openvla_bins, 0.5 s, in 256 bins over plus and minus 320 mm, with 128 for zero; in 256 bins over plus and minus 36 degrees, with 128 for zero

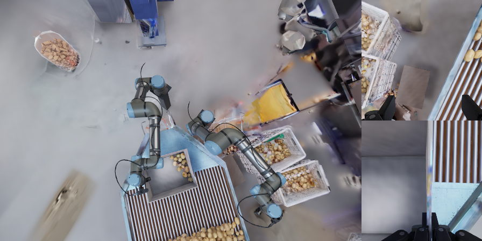R -288 483 1414, 1 37 93, -95 28 -10, 6. L 583 616 1298, 18 36 92, -74 66 -12, 88. Camera 1761, 0 -16 -99

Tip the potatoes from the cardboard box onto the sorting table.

127 129 129 129 130 128 0 128 128 128 128 128 128 255
